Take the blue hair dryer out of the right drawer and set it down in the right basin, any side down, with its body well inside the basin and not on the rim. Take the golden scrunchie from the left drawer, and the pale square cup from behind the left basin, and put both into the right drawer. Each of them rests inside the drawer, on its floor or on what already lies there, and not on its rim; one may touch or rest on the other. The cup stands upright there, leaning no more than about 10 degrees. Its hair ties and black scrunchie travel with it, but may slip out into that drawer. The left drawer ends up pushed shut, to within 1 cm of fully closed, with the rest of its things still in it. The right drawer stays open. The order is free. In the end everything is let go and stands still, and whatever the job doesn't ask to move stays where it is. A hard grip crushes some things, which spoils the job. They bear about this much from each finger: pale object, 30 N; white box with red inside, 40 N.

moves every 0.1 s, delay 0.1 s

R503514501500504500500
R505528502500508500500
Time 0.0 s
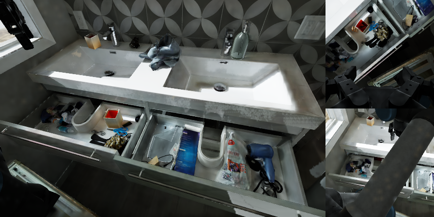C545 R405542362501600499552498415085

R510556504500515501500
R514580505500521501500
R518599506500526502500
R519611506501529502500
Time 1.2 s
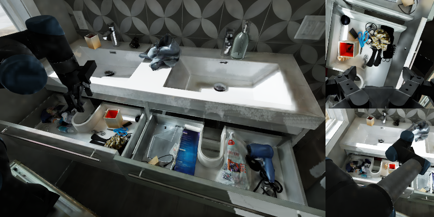C545 R418609367499600501494500400085

R508625501500518501500
R505624500500513501500
R502606498500509501500
R499589497500505501500
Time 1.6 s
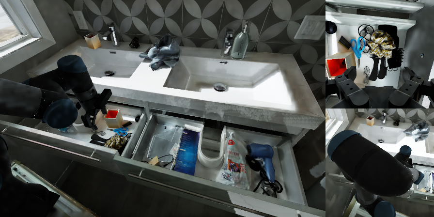C545 R421639369498600501478501402085

R498561496500503501500
R497538497
R497521497
R498511497
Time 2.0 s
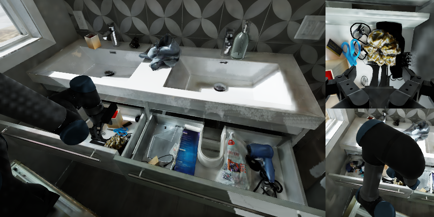C545 R422655368498600502475501403085

R498506498
R498504498
R498503498
R499502498
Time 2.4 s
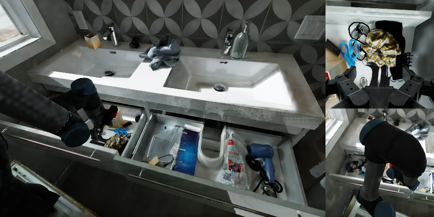C545 R421657368498600501475501403085

R499500499
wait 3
R500511500497501500500
R501523499495501500500
R501537498493502500500
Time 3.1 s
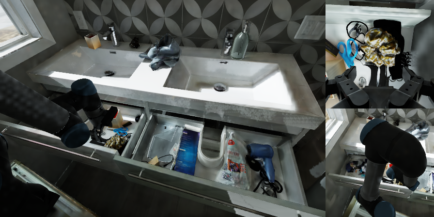C545 R421658368497600501474500403085

R501548498492502499500
R500552499494501499500
R500553500496501499500
R500545500
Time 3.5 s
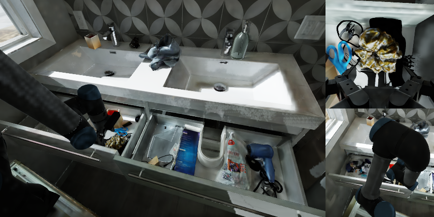C545 R421668367497600495472494404085

R500537501
R500525501
R500516501
R500509501500499500460
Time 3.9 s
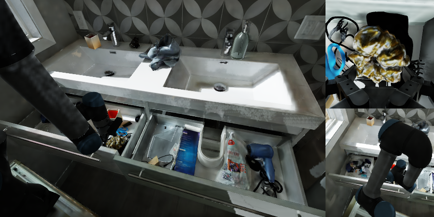C545 R421677367497600494472493404085

R500505501500499500460
R500503501500499500460
hold
R500501501500500500460
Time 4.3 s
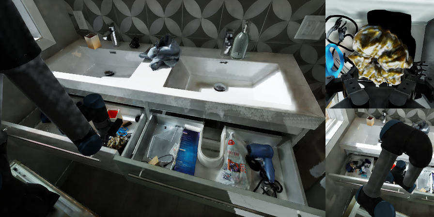C545 R421679367497600494472493404070

R500500501500500500460
R500500501500500500460
R500500500500500500460
R500486500
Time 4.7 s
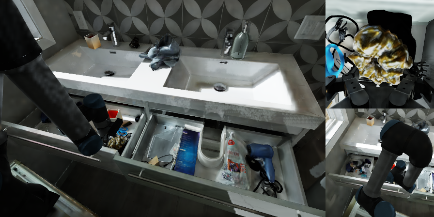C545 R421679367497600494472493404069

R500471500
R505445500
R511423500
R538427500
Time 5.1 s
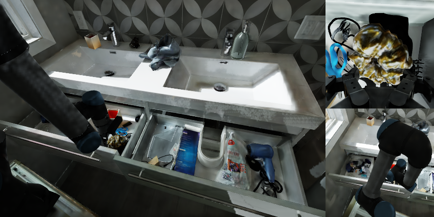C545 R421673367497600494472493404069

R563436500
R587456499
R604473499
R613484499500501499490
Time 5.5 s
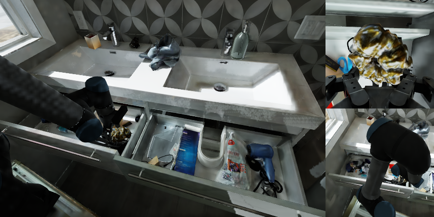C545 R434658368497600494472493404069

R618491499
R619499499
R618505498500502500490
R599525498
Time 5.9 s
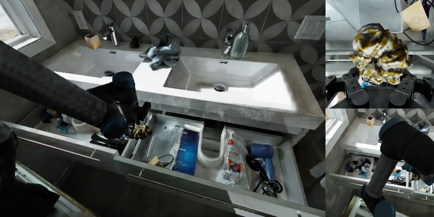C545 R461656368498600494472493404069

R581543498
R554552497
R533556498
R518548498
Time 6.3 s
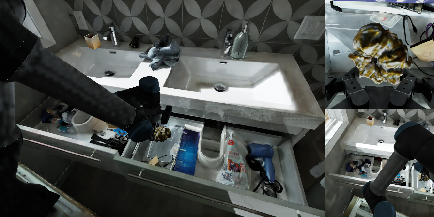C545 R482664368497600494471493405069

R509539498
R504526498
R502516498
R502509499499500500516
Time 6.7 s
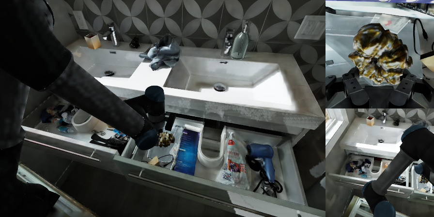C545 R485674368497600494470493405069

R501504499499500500516
R501502499499500500516
R501500499500500500516
R500500499500500500513
